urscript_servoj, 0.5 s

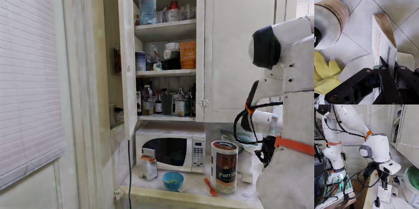R joints -16 3 -42 -142 14 156 -25, 444 274 140, 14 13 -98, -70 71 -1, 10. Camera -427 -79 551, 52 85 -11, 85 -52 -1
servoj([-0.2761, 0.0604, -0.7335, -2.4797, 0.2479, 2.7222, -0.4283])
rq_move(227)

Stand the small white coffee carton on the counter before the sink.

servoj([-0.2804, 0.0779, -0.7165, -2.5025, 0.3310, 2.7746, -0.4977])
rq_move(228)
